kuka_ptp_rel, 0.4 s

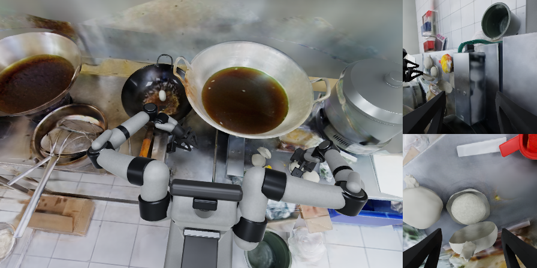R joints -38 90 -51 -97 -53 -46 -33, 326 -458 114, 8 -5 -100, 53 85 0, 62. L joints -46 56 -50 -100 -24 -78 -38, 314 70 226, -36 -68 -64, 5 67 -74, 52. Camera -177 2 1185, 51 3 -86, 9 -100 1

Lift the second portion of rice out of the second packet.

R: PTP_REL {A1 2.63, A2 7.95, A3 -7.37, A4 -10.42, A5 -18.35, A6 18.54, A7 15.63}
R: GRIP(63.0)
L: PTP_REL {A1 0.06, A2 0.01, A3 0.04, A4 -0.05, A5 -0.03, A6 0.01, A7 -0.02}
L: GRIP(52.3)
